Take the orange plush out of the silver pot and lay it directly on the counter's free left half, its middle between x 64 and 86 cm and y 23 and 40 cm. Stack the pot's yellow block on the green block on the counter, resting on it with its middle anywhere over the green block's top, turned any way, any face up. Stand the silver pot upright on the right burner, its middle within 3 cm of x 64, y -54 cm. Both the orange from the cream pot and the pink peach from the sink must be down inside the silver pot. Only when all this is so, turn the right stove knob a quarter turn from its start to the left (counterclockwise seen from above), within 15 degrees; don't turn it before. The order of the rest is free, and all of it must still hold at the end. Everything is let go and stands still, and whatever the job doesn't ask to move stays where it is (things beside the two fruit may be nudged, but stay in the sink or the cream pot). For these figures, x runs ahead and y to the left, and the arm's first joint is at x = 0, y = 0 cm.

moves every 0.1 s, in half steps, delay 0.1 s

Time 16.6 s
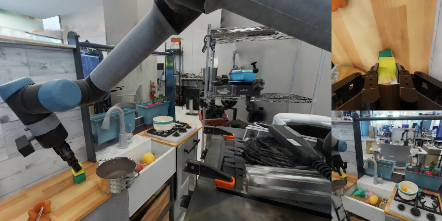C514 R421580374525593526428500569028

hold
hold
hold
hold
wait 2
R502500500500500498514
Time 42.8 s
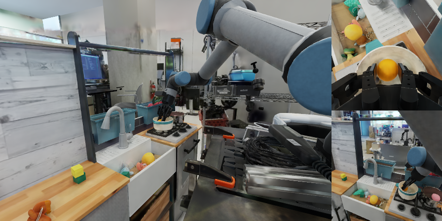C514 R491570485469590469446510583038

R571392584531420491490
R586408603536396487490
R598442616537378485490
R604470623535366481490
R602516615526370479490
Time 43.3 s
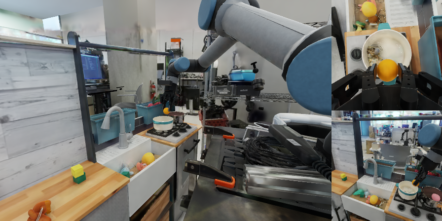C514 R502556499488596476413501549038

R596550609520376479490
R577586582512402481490
R562610561506424484490
R541608535502452489490
R527600518501472494490
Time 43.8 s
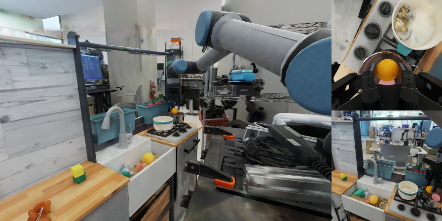C514 R514565513508598484400508498038

R516580508499486496490
R511564502500494498490
R506546499
R504534499
R503526497498500499514
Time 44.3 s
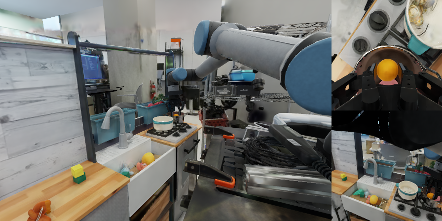C514 R515573515510598485401509492038

R503522495498500499508
R503518495498500499508
R503516495498500499508
R503514497
R503510497
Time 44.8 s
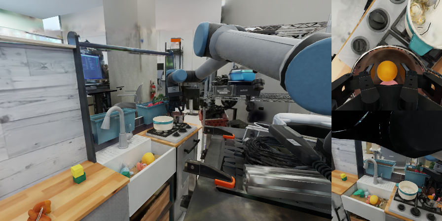C514 R516575514511598484401509492046

R502504500
hold
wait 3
R499486502
R499474502
R503442503503500503500
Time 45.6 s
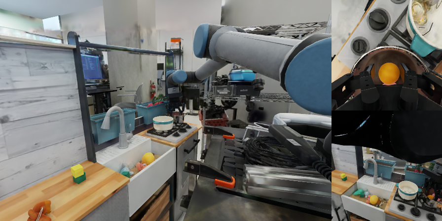C514 R516576514511598483401510492046

R509408504504500507500
R530396495508500517476
R550394486512500524476
R583424468519502535476
R610454453523504544490
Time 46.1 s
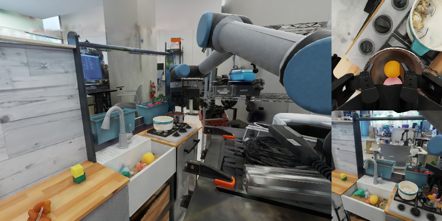C514 R520564513504599486400503492031

R613502446523504546491
R607540441523504546500
R577578451519502537500
R548604462515502527500
R523600474511500518500
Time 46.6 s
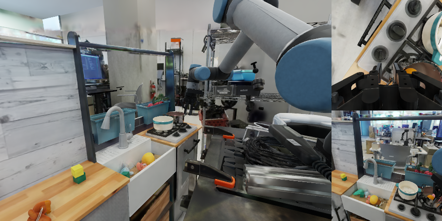C514 R535570506483598497402482493022

R505590485507500511500
R498572490503500505500
R492558494
R495538495
R495524495
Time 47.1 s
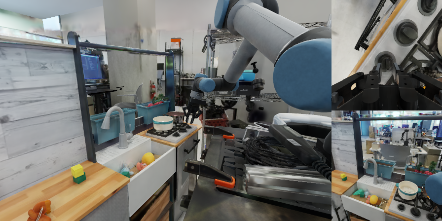C514 R536581504479598500403479493022

R495514497
R495506497
R496504499
R496500499
R496500499
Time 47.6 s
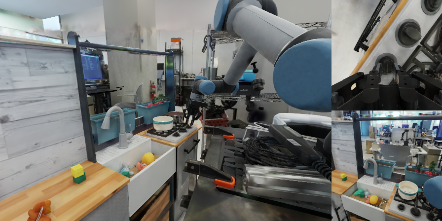C514 R536583504478598500403478493022

R496500499
hold
hold
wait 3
R502500500500500500478
R500500500500498500478
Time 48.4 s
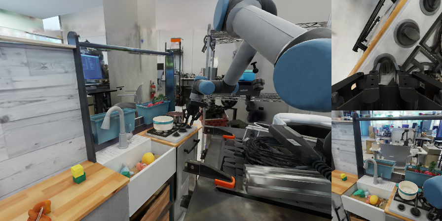C514 R535583504478598500403478493022

R500500500500498500478
hold
R502500500502492500492
R501498498503486497492
R501498498507466496492
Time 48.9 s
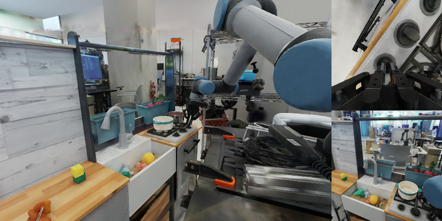C514 R535583504478598500403478491008

R501498496511450493492
R501498496514428490492
R501498494518410488492
R501498494519392483492
R501498494518378481492
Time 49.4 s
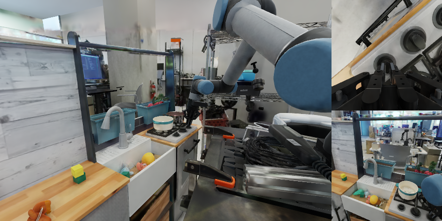C514 R535583504482598500411484458008

R502498493516368482492
R502498493514362480492
R502498493512364481492
R505498495510368481492
R503498495506382484492
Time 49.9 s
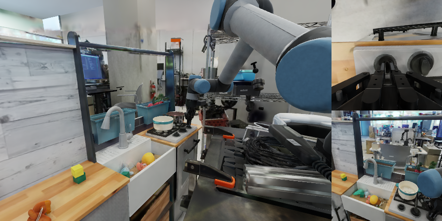C514 R535583503492600500457497410008

R503498497505396485492
R503498497502420489493
R503500497500438492493
R501500498501460494493
R501500498499476496493
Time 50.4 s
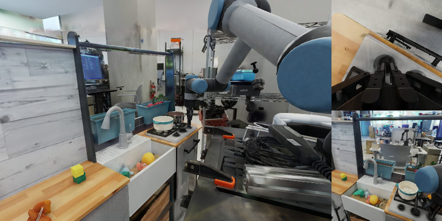C514 R536583503498600500502500400008

R501500498500488498493
R501500498500494498493
R501498498500498498514
R501498498500498498514
R501490498500500498514
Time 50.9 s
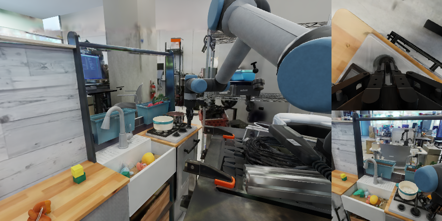C514 R536583503499600500507500400008

R501480498500500500514
R500450500
R500422500
R502386500500500500540
R506358499500500500540
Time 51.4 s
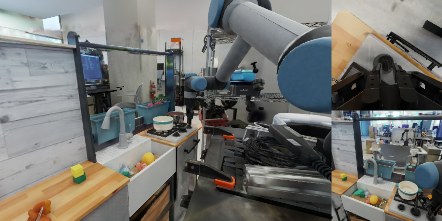C514 R536577502500600499507499400022

R513354495500500500540
R521360493500500500540
R523386492502500500540
R523410492502502500534
R519438495502502500524
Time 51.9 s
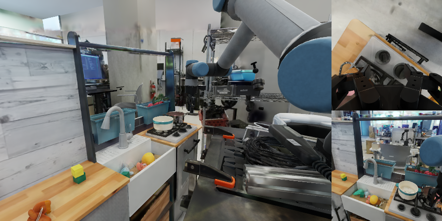C514 R537559501500600499508499400063

R514460499500502500522
R510474500500502500509
R509484502
R507488502
R505488503
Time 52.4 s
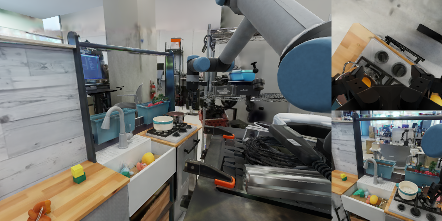C514 R539555500500600499507499400085

R505490503
R503492503
R502496501
hold
hold
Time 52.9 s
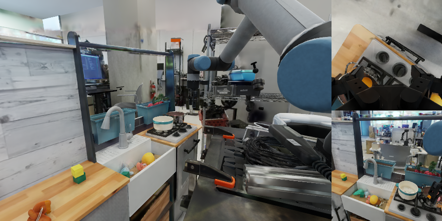C514 R539554501500600499507499400085

hold
hold
hold
hold
hold
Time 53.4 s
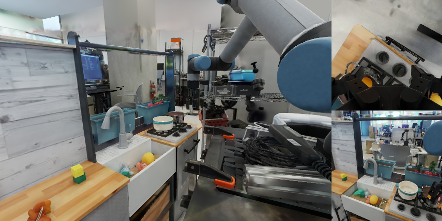C514 R539554501500600499507499400085

hold
hold
hold
hold
hold
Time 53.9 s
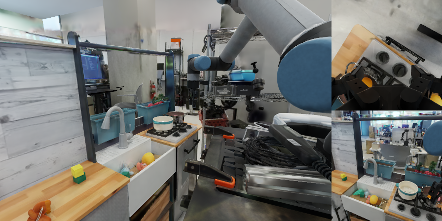C514 R539554501500600499507499400085

hold
hold
hold
hold
hold
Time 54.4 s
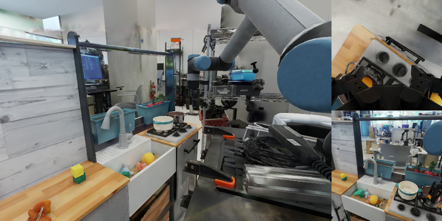C514 R539554501500600499507499400085

done
